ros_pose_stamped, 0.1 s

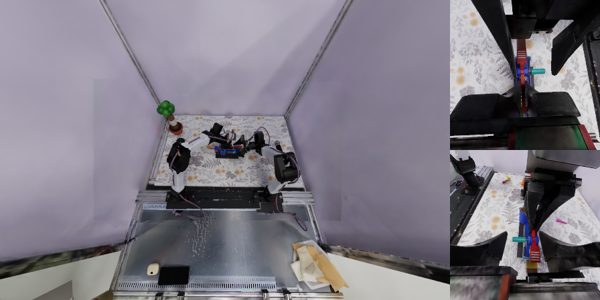R 314 -73 137, 1 98 -18, 100 1 10, 80. L 343 -49 120, -3 -84 -54, -100 4 0, 7. Camera -175 -4 972, 50 0 -87, 1 -100 0
right_pose: {position: {x: 0.3137, y: -0.0733, z: 0.1373}, orientation: {x: -0.517, y: -0.566, z: -0.478, w: 0.428}}
right_gripper: {position: 0.0799}
left_pose: {position: {x: 0.3429, y: -0.0486, z: 0.1203}, orientation: {x: 0.609, y: -0.633, z: 0.331, w: 0.345}}
left_gripper: {position: 0.0074}

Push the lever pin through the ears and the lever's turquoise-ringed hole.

right_pose: {position: {x: 0.3195, y: -0.0724, z: 0.1330}, orientation: {x: -0.513, y: -0.569, z: -0.488, w: 0.418}}
right_gripper: {position: 0.0802}
left_pose: {position: {x: 0.3428, y: -0.0486, z: 0.1205}, orientation: {x: 0.609, y: -0.633, z: 0.331, w: 0.345}}
left_gripper: {position: 0.0000}
